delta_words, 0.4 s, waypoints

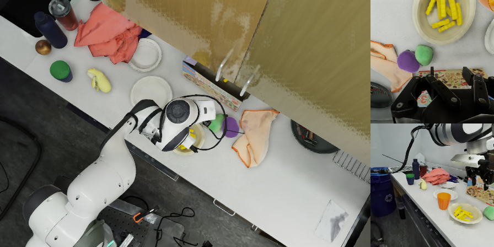R 50 1309 308, 21 95 21, -76 2 65, 63. Camera 1460, 0 98 20, 100 0 0

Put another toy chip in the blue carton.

R left 37 down 31 near 54 tipnear 13 ccw 4 tipleft 12 close 1
